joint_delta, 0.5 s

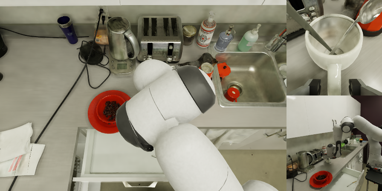R joints 44 54 -33 -119 -20 183 127, 596 90 281, 39 -29 -87, -59 -81 1, 37. Camera 90 212 1141, 45 1 -89, 0 -100 -1

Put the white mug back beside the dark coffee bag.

R489537502532505506504496
